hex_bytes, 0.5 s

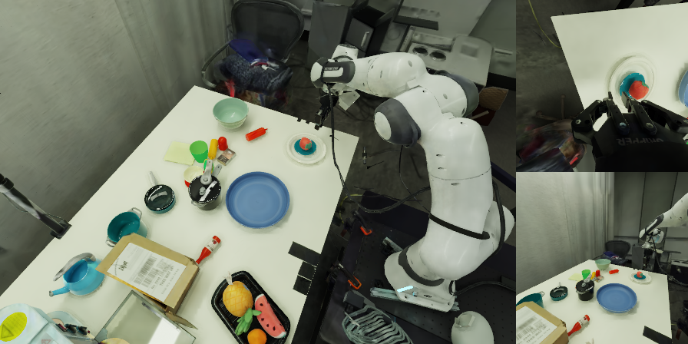R 273 877 848, -15 96 -22, -58 -26 -77, 28. Camera 955, 0 83 56, 100 0 0

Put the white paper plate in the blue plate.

7FF7EE9E2800800800AF8
